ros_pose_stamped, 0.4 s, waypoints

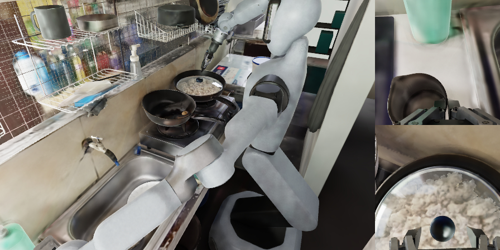R 464 -303 463, 39 18 -90, 43 -91 0, 64. L 382 843 240, 52 -5 -85, -9 -100 0, 5. Camera -82 953 998, 37 -73 -57, -89 -46 0
right_pose: {position: {x: 0.4645, y: -0.3029, z: 0.4632}, orientation: {x: -0.952, y: -0.213, z: -0.215, w: 0.048}}
right_gripper: {position: 0.0640}
left_pose: {position: {x: 0.3823, y: 0.8429, z: 0.2401}, orientation: {x: 0.961, y: -0.042, z: 0.274, w: 0.012}}
left_gripper: {position: 0.0045}

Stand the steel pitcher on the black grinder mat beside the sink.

right_pose: {position: {x: 0.4642, y: -0.3029, z: 0.4630}, orientation: {x: -0.952, y: -0.213, z: -0.215, w: 0.048}}
right_gripper: {position: 0.0648}
left_pose: {position: {x: 0.3823, y: 0.8435, z: 0.2324}, orientation: {x: 0.961, y: -0.042, z: 0.272, w: 0.011}}
left_gripper: {position: 0.0000}
